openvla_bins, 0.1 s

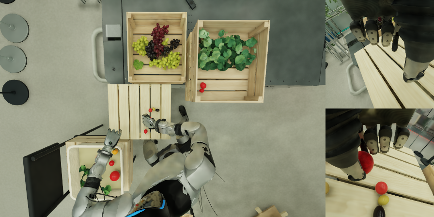R -85 68 822, 1 -9 100, -100 -1 1, 32, tips -20 71 141, -20 120 145, -20 81 88, -31 82 80, -48 89 77. L -273 161 755, -4 1 100, 33 -94 2, 53, tips 3 60 144, 2 129 144, 11 84 89, 24 88 82, 39 94 78. Camera 987, 0 10 -99

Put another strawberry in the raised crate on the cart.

127 127 127 128 127 127 0 128 128 128 128 128 128 128 128 128 128 128 128 128 128 128 128 128 128 128 128 128 169 128 128 128 128 128 128 128 128 128 128 128 128 128 128 128
